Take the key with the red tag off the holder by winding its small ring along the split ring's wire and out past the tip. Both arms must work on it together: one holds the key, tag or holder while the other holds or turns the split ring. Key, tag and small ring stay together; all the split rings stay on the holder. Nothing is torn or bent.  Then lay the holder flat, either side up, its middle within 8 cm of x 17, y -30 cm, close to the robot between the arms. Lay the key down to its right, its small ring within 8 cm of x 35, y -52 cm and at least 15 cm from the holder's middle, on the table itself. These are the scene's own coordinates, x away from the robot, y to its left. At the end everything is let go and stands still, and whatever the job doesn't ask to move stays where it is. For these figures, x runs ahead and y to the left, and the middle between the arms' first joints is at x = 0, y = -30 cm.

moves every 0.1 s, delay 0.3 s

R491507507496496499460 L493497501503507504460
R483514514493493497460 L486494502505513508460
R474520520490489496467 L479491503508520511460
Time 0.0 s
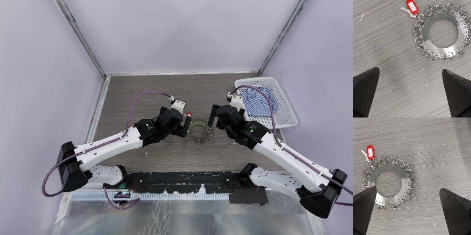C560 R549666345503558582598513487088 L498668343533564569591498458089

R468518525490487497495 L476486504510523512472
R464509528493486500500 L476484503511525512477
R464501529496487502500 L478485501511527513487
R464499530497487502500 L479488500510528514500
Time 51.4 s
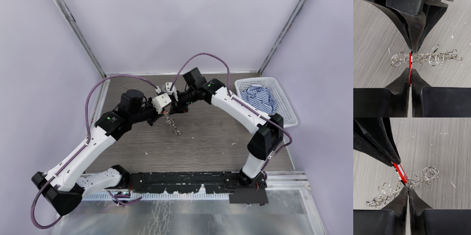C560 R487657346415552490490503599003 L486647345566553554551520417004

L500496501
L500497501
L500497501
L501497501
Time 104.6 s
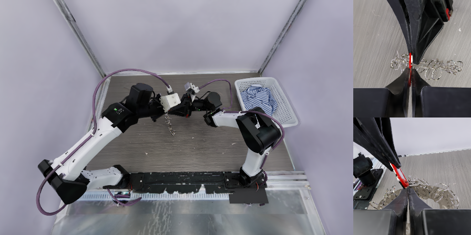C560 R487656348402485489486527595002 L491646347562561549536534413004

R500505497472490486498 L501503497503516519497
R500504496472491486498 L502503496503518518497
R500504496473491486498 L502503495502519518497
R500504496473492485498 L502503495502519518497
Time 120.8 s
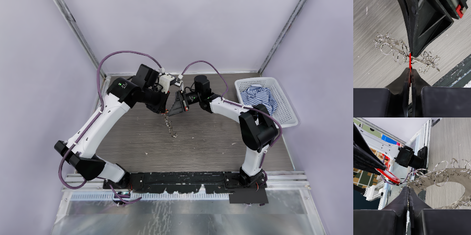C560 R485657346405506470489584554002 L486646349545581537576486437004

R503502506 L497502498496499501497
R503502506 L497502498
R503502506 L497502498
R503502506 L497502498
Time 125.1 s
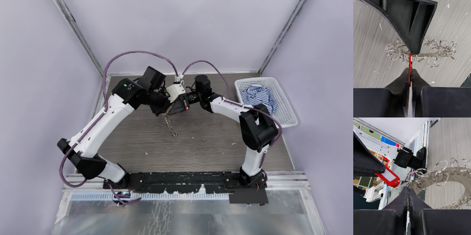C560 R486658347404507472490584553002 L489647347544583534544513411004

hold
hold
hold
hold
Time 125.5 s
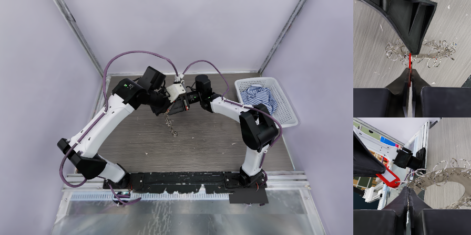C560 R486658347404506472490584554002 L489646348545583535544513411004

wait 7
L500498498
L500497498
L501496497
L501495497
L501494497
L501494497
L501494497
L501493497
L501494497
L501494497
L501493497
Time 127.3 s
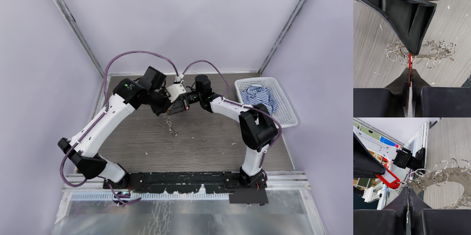C560 R486658348404506472490583554002 L490647348544583534544513411004

L501493497
L501494497
L501493497
L501494497
L501494497
L501494497
L501493497
L500493498
L500493498500499499497
L500493498499499499497
L499493498499498499497
L498492498499498498497
L498492499499497498497
L498492499
L498493499
L498493499
L498493499
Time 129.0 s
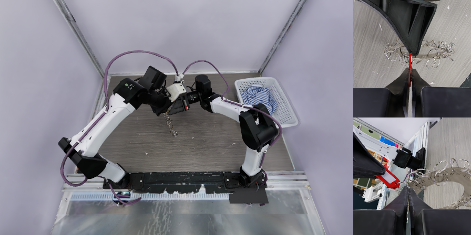C560 R486658347404506472490583554002 L490647348544583534546512412004

L498493499
L497493499
L498493499
L498493499
L498493499
L498493499
L498494499
L498494499
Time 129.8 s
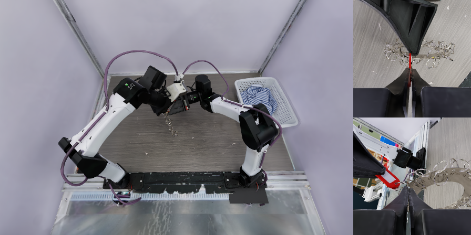C560 R486658347404506472489583555002 L490647348544583534546512412004

L498494499
L498494499
L498494499
L498494499
L498494499
L498494499
L498494499
L497494499500499498497
L497494499499498498497
L496494499498497498497
L496494499498496497497
L495494499498495497497
L495494499497495497497
L495494499498496497497
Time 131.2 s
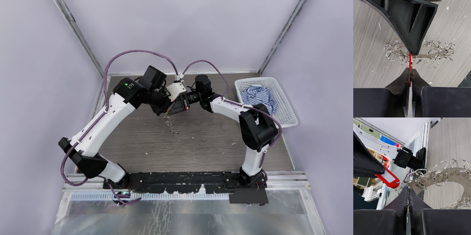C560 R486658347404506471489583555002 L490646348544583534547511413004

L495494499498497497497
L496495499499498498497
L496495499
L497495498
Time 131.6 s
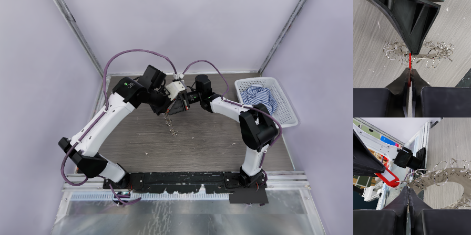C560 R486658347404506471489583555002 L489646348544583535551509414004

L497495498
L498496498
L498496498
R500502500 L498497498
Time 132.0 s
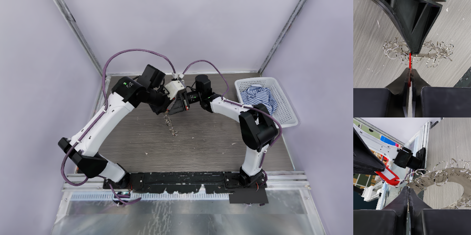C560 R486657347404506471488583555002 L489646348544583535552508415004

R500502500 L499497498
R500502500 L499497498
R500502500 L499497498
R500502500 L499497498
R500502500 L499497498
R500502500 L499497498
R500502500 L499497498
R500502500 L498497498499498498497
R500502500 L497497498497495497497
R500502500 L497497498496492496497
R500502500 L497497497495491496497
R500502500 L497497497495490496497
R500502500 L496498497494490496497
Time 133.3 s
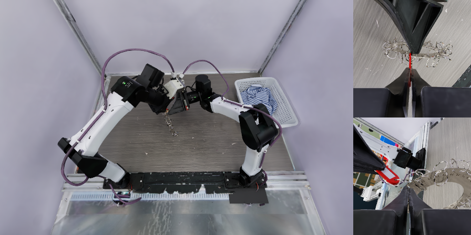C560 R486657347404506471488582556002 L488646348544583534554506416004

R500503500 L497498497496493497497
R500502500 L497498496497495498497
R500503501497501499498 L498498496499498499497
R501503501497501498498 L498498497
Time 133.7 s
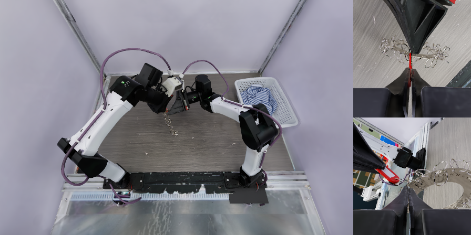C560 R486657347404506471488582556002 L488646349545583534561500421004

R500503500497501498498 L498498497
R501503500497501498498 L497499496
R501503500497501498498 L498499496
R501503500497501498498 L498499496
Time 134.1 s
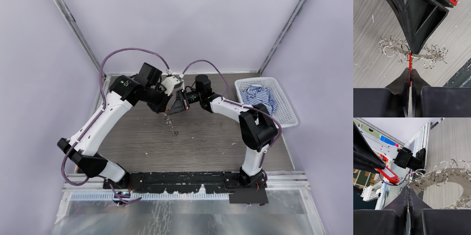C560 R486657347404505471488582556002 L487645349545583534563498423004

R501503500497501498498 L498499496
R501503500497501498498 L497499496
R501503500497501498498 L497498496
R501503500497501498498 L498499496
R501503500497501498498 L498499497
R501503500497501498498 L499501498503506503497
R501503500497501498498 L501502500507513506497
R501503500497501498498 L502504501511519508497
R501503500497501498498 L504506502514524510497
R501503500497501498498 L505507503515526511497
R501503500497501498498 L507508503516527512497
R501503500497501498498 L508509503517528513497
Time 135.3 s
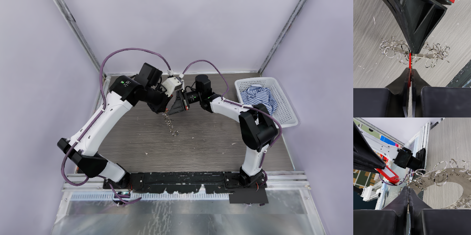C560 R486657347404505471488582556002 L488645349545583534558502418004

R501503500497501498498 L508509504518528513497
R501503500497501498498 L507506503515521510497
R501503500497501498498 L506503502511514508497
R501503500497501498498 L506502502507509505497
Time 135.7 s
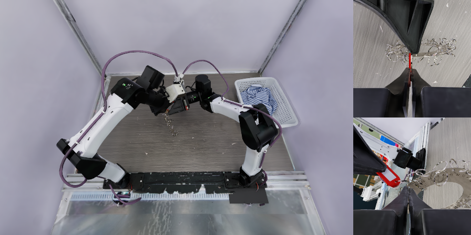C560 R486657347404505471488582556002 L489646347546583533540513409004

R501503500497501498498 L506502502505506504497
R501503500497501498498 L505501501504505503497
R501503500497501498498 L505500501504504503497
R501503500497501498498 L505500501504504503497
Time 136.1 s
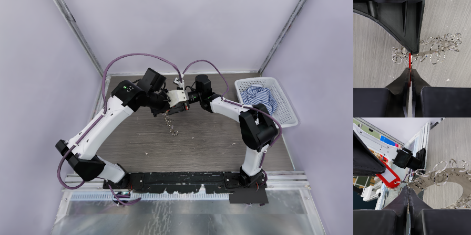C560 R486657347404505471488582556002 L490646346546582533526524406004

R501503500497501498498 L505500501504504503497
R501503500497501498498 L505499501504504503497
R501503500497501498498 L505499501504504503497
R501503500497501498498 L505499501504504503497
R501503500497501498498 L505499501504504502497
R501503500497501498498 L505499501503504502497
R501503500497501498498 L505499501503503502497
R501503500497501498498 L505500501503503502497
R501503500497501498498 L505499501504503502497
R501503500497501498498 L505499501504503502497
R501503500497501498498 L505500501503503502497
R501503500497501498498 L505500501503503502497
R501501499497501498498 L505499501503503502497
R501499497497501498498 L505499501504503502497
R500497497497501498498 L505499501504503502497
R499495496497501498498 L505500501503503502497
R497495496497501498498 L505500501503503502497
R495495496497501498498 L505499501503503502497
R495497498497501498498 L505499501504504502497
R495498500497501498498 L505499501504503502497
R495500501498501498498 L506499502504503502497
R495501502498501498498 L505499502503503501497
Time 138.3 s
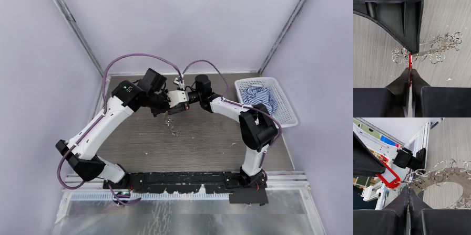C560 R486657347404505471488582556002 L490646346545583533525524406004

R495501502498501499498 L505499502503503501497
R495501502 L505499502503503501497
R495501502 L506499502503503501497
R496501501 L506499502503503501497
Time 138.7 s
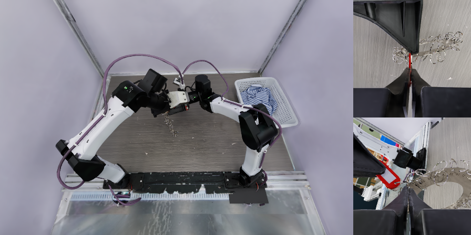C560 R486657347404505471488582555002 L490646345545583534524525406004

R496501501 L506499502502503500497
R496501501 L506499502502503500497
R496501501 L506499502502503500497
R496501501 L506499502502503500497
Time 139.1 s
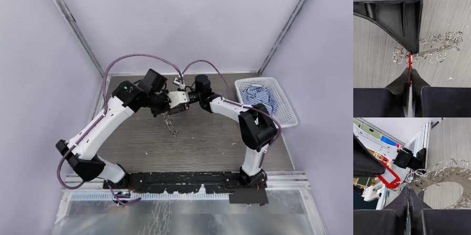C560 R486657347404505471488583555002 L490646345544583534524526406003

R496501501 L506499502502503500497
R496500501 L506499502502503500497
R496501501 L506499502502503500497
R496501501 L506499502502503500497
R496501501 L506499502502503500497
R495495498499501499498 L506499502502503500497
R495490496501500500498 L506499502502503500497
R494493496 L506499502502503500497
R493496497499500499498 L506499502502503500497
R492499498 L506499502502503500497
R492499499 L506499502502502500497
R492499500 L505499502
R491498500 L505499503
R492498500 L505499503
R492498500 L505499503
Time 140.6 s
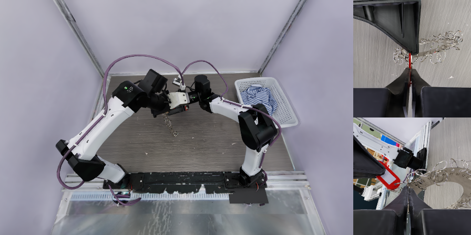C560 R485657347405505471488583555002 L490646345544583533522526406004

R493499501 L505499503
R493499501 L506499503
R493499501 L506499503
R493499501 L506500503
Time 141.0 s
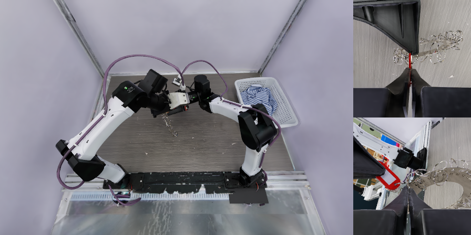C560 R485657346405505470487582555002 L490646345544584534521527406003

R493499501 L505500503
R493499500 L505500503
R493499501 L506500503
R493499501 L506500503
R493499500 L506500503
R493499500 L506500503
R493499500 L506500503
R493492499500500500498 L506500503
R494486497502500501498 L505500503
R493485497 L506500503
R493484496 L505500503
R493485496 L505500503
R494485496 L505500503
R494486496 L505501503
R494486496 L505501503
R494486496 L505501503
R494486496 L505501503
R494486496 L505501503
R494486496 L505501503
R494486496 L505500503
R494486496 L505500503
R494486496 L505501503
R494486496 L505501503
R494486496 L504500503
R495489495 L505501503
R496491493500500500498 L505501503
R496494492 L505501503
R497496490499500499498 L504501503
R498499489498500498498 L505501503
R498498489 L505501503
R497496488 L504500504
R497496489 L504500504
R497496489 L504500504
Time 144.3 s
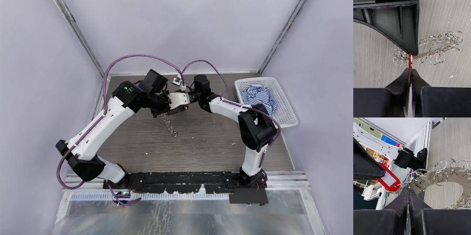C560 R485657346405505470487582556002 L490646345544583534521527406004

R497496489 L504500504
R497496490 L504500504
R497496490 L503500504
R498497492 L503500505
R498497493 L503500505
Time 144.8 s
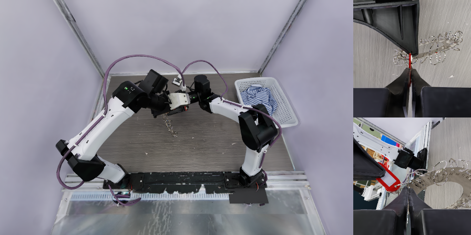C560 R485657346404506471488583555002 L490646344544584533520527406004

R499497493501497501498 L502500505
R500497494501497502498 L502499505
R500497494501497502498 L501498505
R500497495501497502498 L501498505
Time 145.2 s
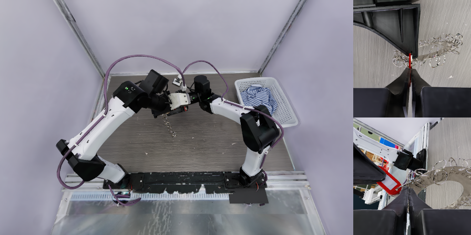C560 R484657346404507473491584554002 L491646344544584533520526406004

R500496495501497502498 L501498505
R500496496501497501498 L501498505
R500496496500497501498 L501498505
R500496496500497501498 L501498504
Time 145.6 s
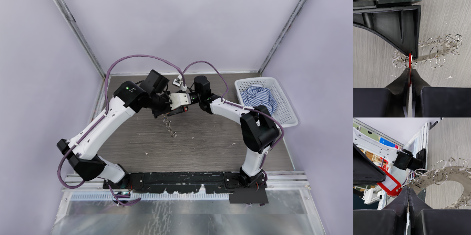C560 R484657345404507473491583555002 L491647344544584532520525405004

R500496496500497501498 L500498504
R500497496 L500498504
R500497497 L500498504
R500497497 L500498504
R500497497 L500498505
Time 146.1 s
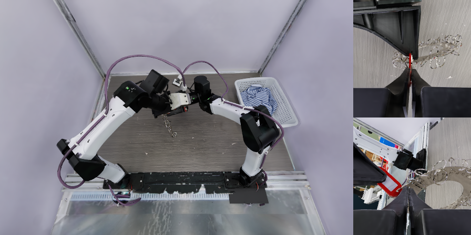C560 R484657345404507473490583555002 L491647344544584532520525405004

R500497498 L500498504
R499497498 L500498504
R499497498 L500498504
R499498498 L500498504
R499498499 L500498504
R499498499 L500498504
R500498499 L500499504
R500498499 L500499504
L500499503
L500499503
L500500503
L500500503
L500501503
L500501503
L500501503
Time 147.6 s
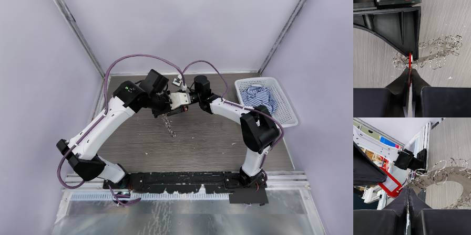C560 R484656345404506473490583555002 L491646344545583533521526406004

L500501503
L500501502
L500501502
R501501502 L500501502
R501502505499500500498 L500501502
R501502505 L500501502
R502504507
R503505509499502499498
R503506510 L500502500
R503508511499503499498 L499503499
R503510512498504498498 L499503498
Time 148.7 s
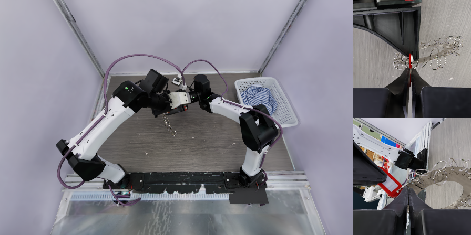C560 R484656346404506471488583555002 L491646345545583534521527406004

R503510511498505498498 L498503497
R503510510498505498498 L498504497
R502510510498505498498 L498504497
R502510510498505498498 L498504497
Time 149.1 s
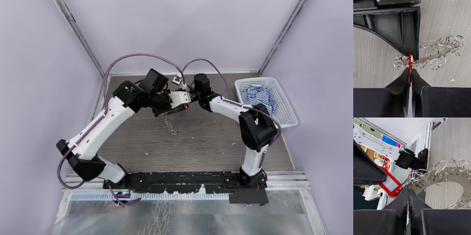C560 R485655347405505470487582555002 L491645346546582535522528406004

R502510510499505498498 L498504497
R502510510499505498498 L498504497
R502510510499505498498 L498504497
R502510509499505498498 L498503497
R502509507499504498498 L498503496
R501507506499504498498 L497502495
R501507505499503498498 L497501494
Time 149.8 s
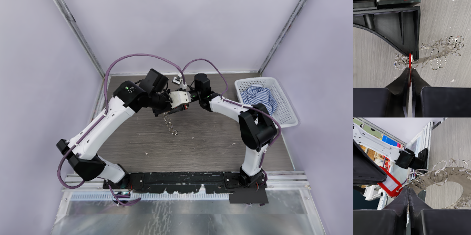C560 R485656347405505470487583555002 L492646346546582535521528406004

R501507505499503498498 L497501494
R501507504499503498498 L497501494
R500506504499503499498 L497501494
R500506503499503499498 L497501495
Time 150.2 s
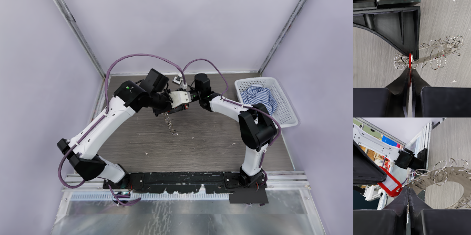C560 R485656348405505470488583555002 L492646346546582535521528406004

R499505503 L498501495
R499502504 L499500496
R498501504 L499499496
R498501504 L499498496
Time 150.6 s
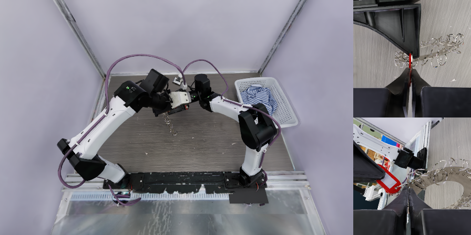C560 R486657347405506471488583554002 L491646346545583535521528406004

R498501503 L499499496
R499501503 L500499496
R499501503 L500499496
R499501503 L500499496
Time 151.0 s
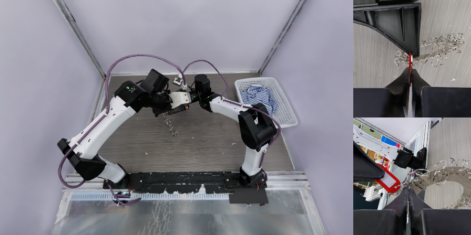C560 R486657347404506471489584554002 L491647346544583535521528406004

R499501502 L500499496
R499501502 L500499496
R499501502 L500499496
R499501502 L500499497
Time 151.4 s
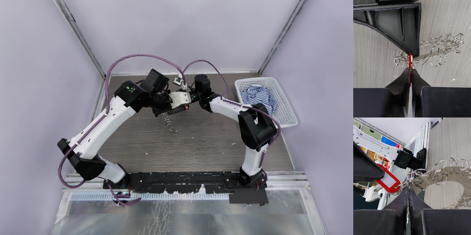C560 R485657348404506471489583554002 L491647346544583535521528406004

R500501502 L500498497
R500501502 L500498497
R500500502 L500498497
R500500503 L500498497
R500500503 L500498498
R500500503 L501498498
R500500503 L501498498
R500500503 L500498498
R500500503 L500498498
R502501503 L501498498
R504502504 L501498498
R505503504 L501498498
R507503505 L500498498
R509504504 L501498498
R510504504 L501498498
R511504504 L501498499
R512503505 L502498499
R512502505 L502497500
R512502506 L502497500
R511502506 L502497500
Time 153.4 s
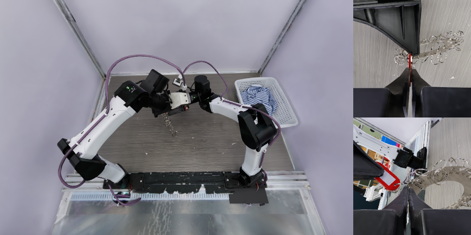C560 R485658347405506471489584553002 L491647345543584534521527406004

R511501506 L502497500
R511501506 L502497500
R511501506 L502497500
R511501506 L502497500
R511501506 L502497500
R511501506 L502497500
R511501506 L502497500
R511501506 L502497500
R511501506 L502497500
R511501506 L502497500
R512502506 L502497500
R513502506 L502497500
R513502506 L502497500
R514503507 L502497500
R514503507 L502497500
R514503507 L501497500
R513503506 L501498500
R513503506 L501498500
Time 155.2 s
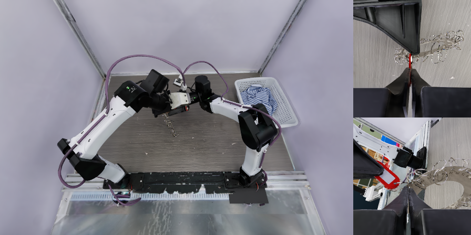C560 R486658347404506471489584554002 L491647345544584533521527406004

R513503506 L501498500
R512503506 L500498500
R512503506 L500498500
R512503506 L500498500
R512503506 L500498500
R512503506 L500498500
R512503506 L500498500
R512503506 L500498500
R512502506 L500498500
R513503507 L500498500
R514503507 L500498500
R515503507 L500498500
R516504507 L500498500
R516504506
R515504506
R514504506
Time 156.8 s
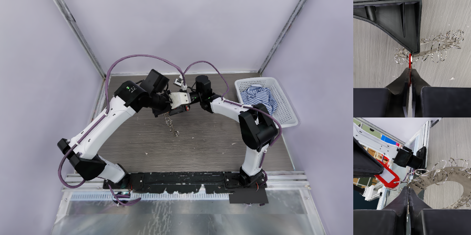C560 R487658347404506471488583554002 L491647345544583534521527406004

R514504506
R513504506
R513504506
R513504506
R513504506 L498499500
R513504506 L498499500
R513504506 L498499500
R513504506 L498499500
R513504506 L498499500
R513504506 L498499500
R510503505 L499500501
R507502503 L499502502
R504501502499500500498 L500503502
R502501501 L500504503
R500500500 L500504504
L501506505
L502508507
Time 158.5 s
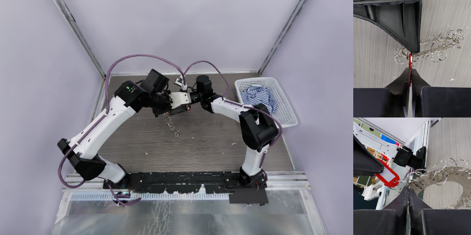C560 R487658347404505471488583555002 L491647345545583533521527406004

L502508507
L502508507
L502508507
L501508507
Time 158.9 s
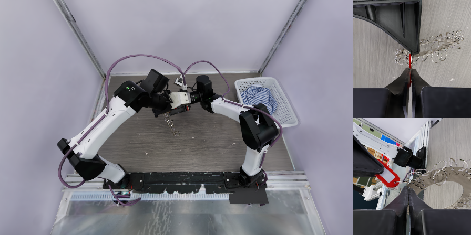C560 R487658347404505471488583555002 L492647345545583533521527406004

L501508507
L501508507
L501508506
L501507506
L501506505
R502498499 L501504505
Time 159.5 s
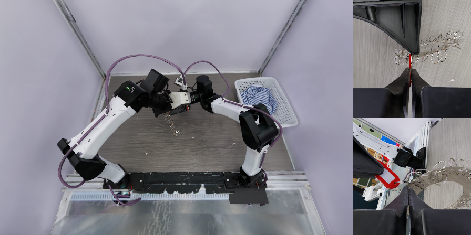C560 R487658347404505472488583554002 L492647346545583533521527406004

R502498499 L501504504
R502498498 L501503504
R502498498 L500503504
R502498498 L499502503
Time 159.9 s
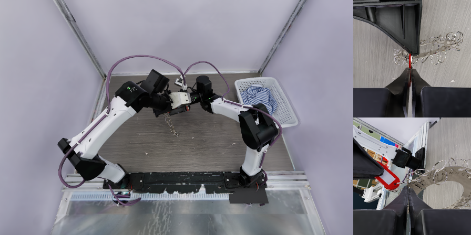C560 R487659348404506473489583554002 L492648346545583533521527406004

R501498498 L499502503
R501498497 L498502502
R501498497 L497502502
R501498496 L497502502
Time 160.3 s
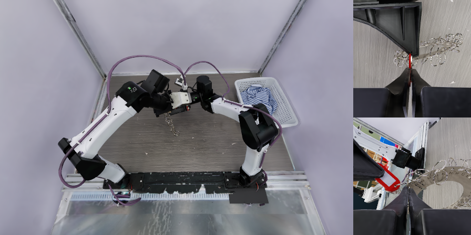C560 R487659348404506473490583554002 L493648346546582533521526406004

R501498496 L497501501
R501498497 L497501501
R500498497 L497501501
R501497497 L497501501
R500497497 L497501501
R500497497 L496502502
R500497497 L496504503
R500497497 L495505504
R500497497 L495506505
R500498497 L495506505
R500498498 L496506504
R500498498 L496506503
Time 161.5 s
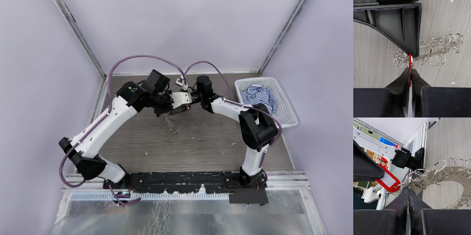C560 R487659348404506473490583554002 L493648347546582533521526406004

R500498499 L497506503
R501498499 L496505503
R501498499 L495503503
R501498499 L495502503
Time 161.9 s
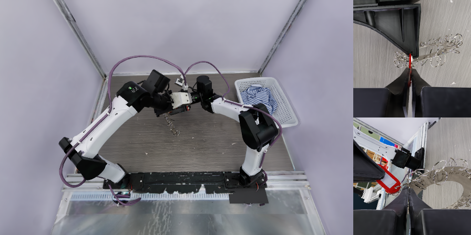C560 R487659348404506473490583554002 L493649347547582532520526405004

R500498498 L496502503
R500498499 L496502502
R501498499 L496501502
R501498499 L496501502
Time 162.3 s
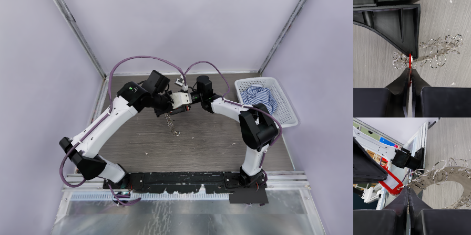C560 R487659348404506473490583554002 L493649347547582532520526405004

R500498498 L496501501
R500498498 L497501501
R500498498 L498501500
R500498498 L498500500
R500498498 L498500500
R500498498
R500498498
R500498498
R500498499
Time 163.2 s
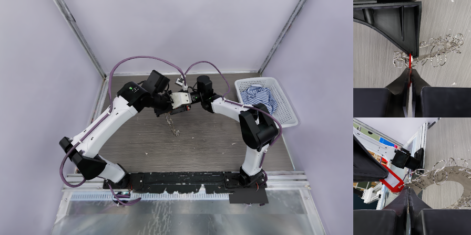C560 R488659349404506474490583554002 L493649347546582533520526406004

R500498499
R500498499 L498500500499503496497
R500498499 L497500499499506491497
R500498499 L497500499497509486497
R500498499 L501500499496512483497
R500498499 L507497496496511486497
R500498499 L510495494498508491497
L512494492499506494497
